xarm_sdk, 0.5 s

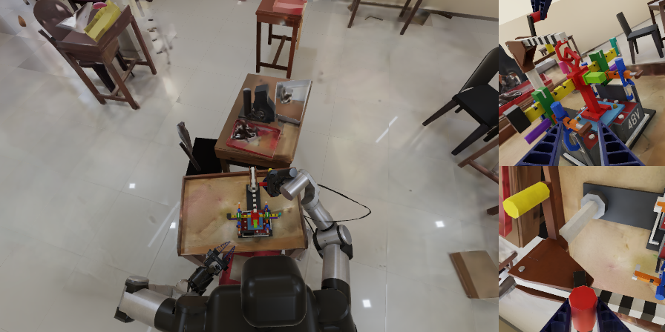R 544 -56 292, 43 31 -85, -89 0 -45, 21. L 285 119 169, 70 -71 5, -65 -66 -38, 32. Camera 51 19 1338, 50 -1 -87, -4 -100 -2
right.set_servo_cartesian([544.0, -56.3, 291.9, -151.9, 16.0, -81.6])
right.set_gripper_position(177)
left.set_servo_cartesian([284.7, 119.0, 168.6, -82.9, -67.5, -141.9])
left.set_gripper_position(262)

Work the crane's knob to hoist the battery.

right.set_servo_cartesian([531.1, -56.8, 280.1, -151.9, 15.7, -81.7])
right.set_gripper_position(152)
left.set_servo_cartesian([285.0, 119.0, 168.9, -82.9, -67.5, -141.8])
left.set_gripper_position(268)
